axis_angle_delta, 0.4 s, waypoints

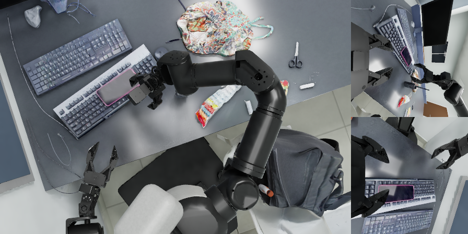R 428 -159 91, 8 46 -88, 99 1 10, 92. L 356 64 94, 59 -75 -28, -79 -62 0, 58. Camera 242 -190 1432, 3 -2 -100, -62 -79 0

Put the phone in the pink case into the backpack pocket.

right position: 8.1 -1.7 -3.0; rotation: 0.37 -0.76 -0.54 8.4; gripper: 9.2
left position: 0.0 0.0 0.0; gripper: 5.9
